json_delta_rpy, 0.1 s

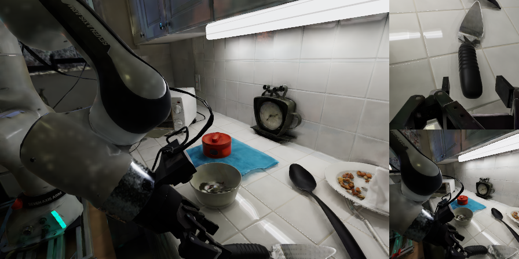R 313 -486 66, 62 -35 -70, -30 -93 20, 61. Camera 168 -686 395, 46 80 -38, 85 -53 -8

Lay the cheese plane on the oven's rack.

{"arm": {"position": {"x": 0.6, "y": -0.2, "z": -1.5}, "grip": 0.71}}
